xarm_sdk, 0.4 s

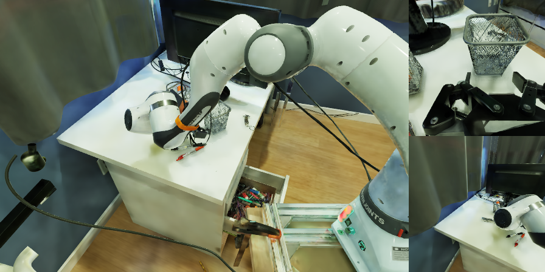R 459 429 42, 51 -68 -54, -81 -59 -2, 82. Camera -293 417 712, 72 1 -69, 0 -100 -1
arm.set_servo_cartesian([459.1, 428.9, 42.4, -178.2, -57.6, -55.3])
arm.set_gripper_position(793)

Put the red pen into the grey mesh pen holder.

arm.set_servo_cartesian([399.0, 470.2, 66.1, -180.2, -47.8, -53.6])
arm.set_gripper_position(661)
